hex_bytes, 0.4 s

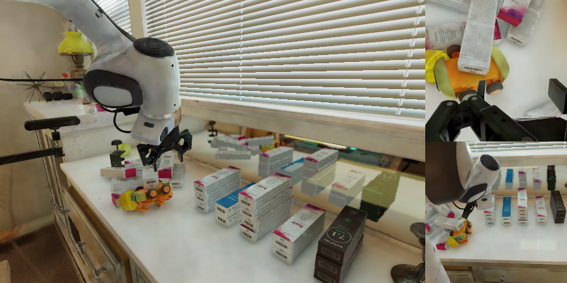R -133 248 627, -8 86 50, 88 -17 44, 73. Camera 388, -1 28 96, 100 2 0

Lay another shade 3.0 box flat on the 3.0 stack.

8CD7088A283D82193629B
